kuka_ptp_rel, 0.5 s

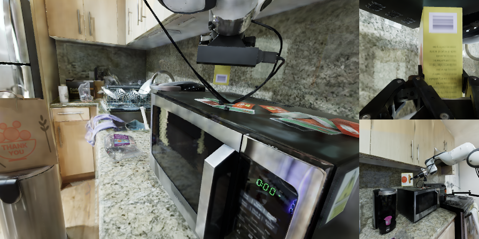R joints 3 25 -35 -79 84 119 -89, 803 -170 411, 78 48 -40, -53 85 -1, 45. Camera 315 -465 366, 70 66 -28, 70 -71 7

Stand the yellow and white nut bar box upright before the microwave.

PTP_REL {A1 9.19, A2 -12.41, A3 -2.09, A4 -11.52, A5 -19.45, A6 19.51, A7 20.03}
GRIP(5.1)
